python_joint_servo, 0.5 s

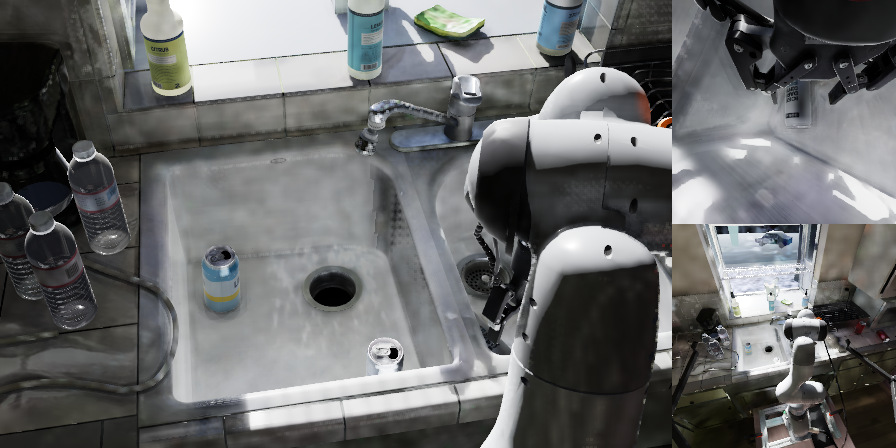R joints -14 24 -9 -122 12 125 -56, 442 -165 -117, -29 25 -92, 35 -87 -34, 87. Camera -261 239 890, 70 -12 -71, -17 -99 0
arm.servo_j([-0.242, 0.412, -0.166, -2.130, 0.202, 2.179, -0.971])
arm.gripper.move(0.087)

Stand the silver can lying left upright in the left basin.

arm.servo_j([-0.245, 0.477, -0.140, -2.185, 0.226, 2.302, -0.999])
